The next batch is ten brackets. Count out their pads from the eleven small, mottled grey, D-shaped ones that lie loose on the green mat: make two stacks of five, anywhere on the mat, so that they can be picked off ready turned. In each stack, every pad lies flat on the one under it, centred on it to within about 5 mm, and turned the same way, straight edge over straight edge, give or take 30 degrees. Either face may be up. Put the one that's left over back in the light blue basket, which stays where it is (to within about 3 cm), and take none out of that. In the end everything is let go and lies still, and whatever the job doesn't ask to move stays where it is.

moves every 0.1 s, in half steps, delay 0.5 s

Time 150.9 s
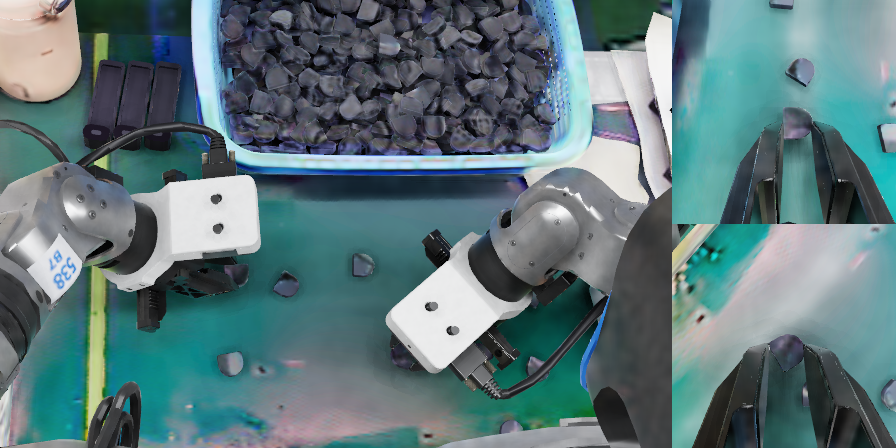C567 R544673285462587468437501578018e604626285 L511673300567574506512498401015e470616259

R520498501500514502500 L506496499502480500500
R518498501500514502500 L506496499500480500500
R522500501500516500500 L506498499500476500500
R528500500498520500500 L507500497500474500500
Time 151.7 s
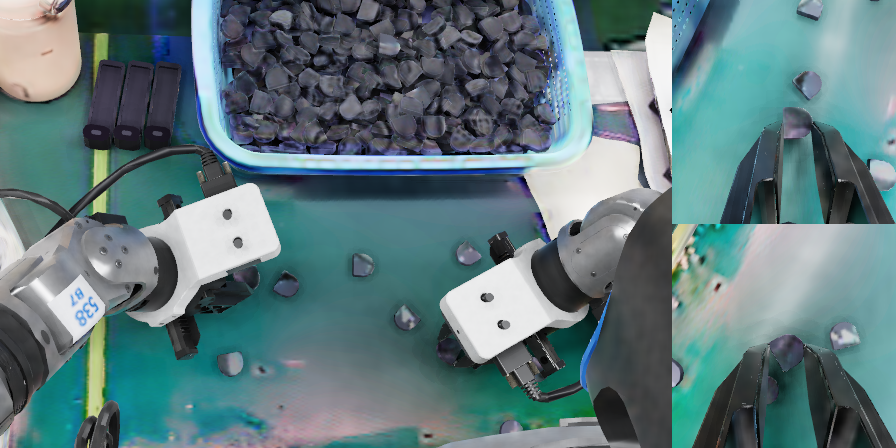C567 R553672286456587477454500589018e613625278 L514673299563574525539498408015e468612255

R514498500500520500500 L507498497500474500500
R516500500498520500500 L507498495500474502500
R516500498498518500500 L507500495500476502500
R514502498498516500500 L507498493500480500500
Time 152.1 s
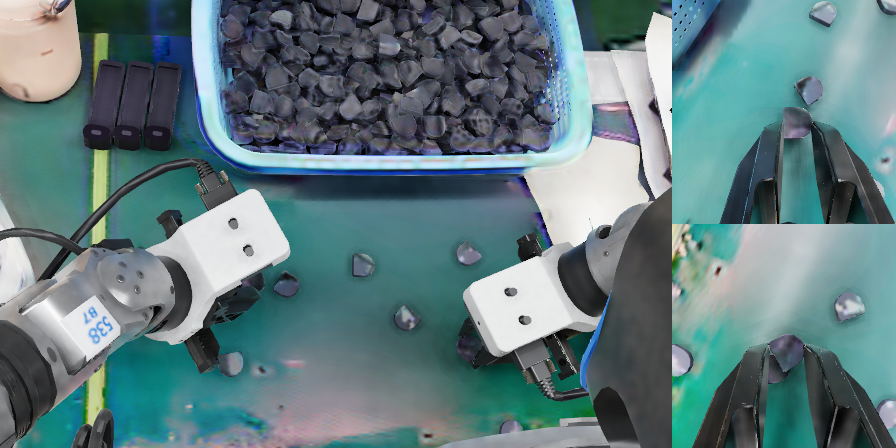C567 R556673287454587481464501593018e616624275 L515673298558574534553498415015e468611254

R512502498500514500500 L507500495500482500500
R512502500500514500500 L507500495500484500500
R512500498498512500500 L507500495500484500500
R512500498498512500500 L507500493500484500500
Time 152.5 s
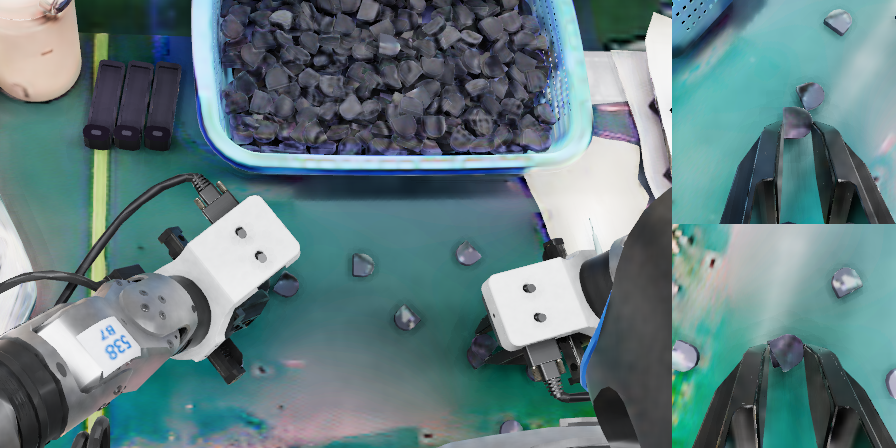C567 R559672287452587487475501597018e618624271 L516673298551574543565499424015e468611253

R512502498498512500500 L507500493500484498500
R510502497498510500500 L507500493500488498500
R510504497498510500500 L507500495500488500500
R511504495498512500500 L509500495500488500500
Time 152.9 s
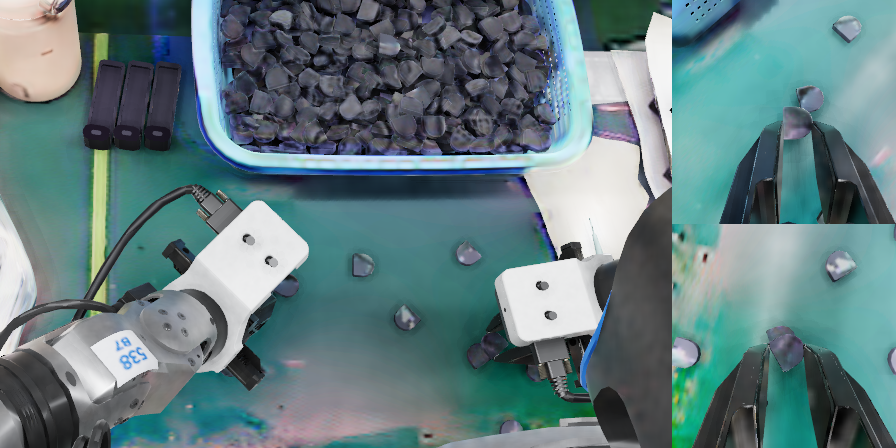C567 R560672288451587491482500598018e620624269 L517673297546574549573499432015e468612253

R513506496498512498500 L507502493498488500500
R511504495498512498500 L507502493500486500500
R513506496498512498500 L507504491498486500500
R513506496498512500500 L508504489498486498500
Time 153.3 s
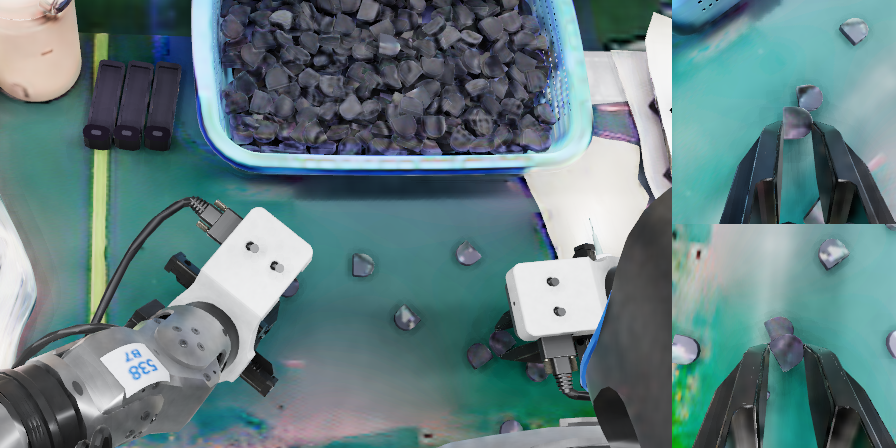C567 R562672288450587494488500599018e621623267 L517673297541574553579499439015e468614252

R509504495498508500500 L505504491498492500500
R505502497 L505502493
R503502494 L505500495
R503504492 L505500495
